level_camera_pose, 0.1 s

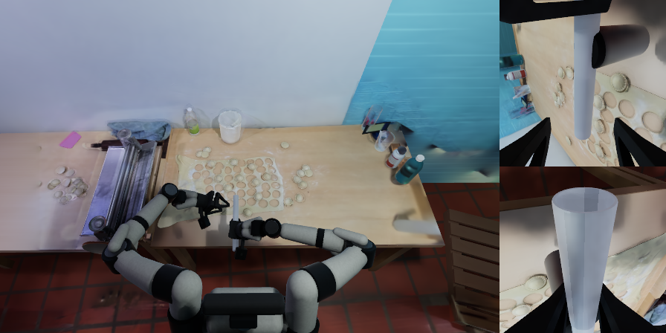R -64 1124 413, -35 90 25, -93 -36 -3, 24. L -115 1079 505, 78 62 4, -62 78 -4, 54. Camera 1270, 0 84 55, 100 0 0
R484781353465590525407464497024 L471770376578562504438578496054

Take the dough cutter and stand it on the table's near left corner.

R484781353464590525407464497000 L472770377579561504439579497055
